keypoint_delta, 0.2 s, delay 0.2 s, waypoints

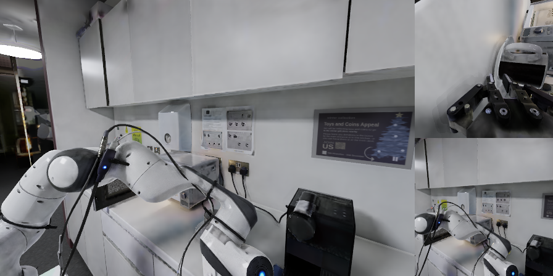R 45 516 610, -19 51 84, -9 -86 50, 24. Camera 541, 0 13 99, 100 2 0

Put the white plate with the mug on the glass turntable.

R497504522506510494504504501
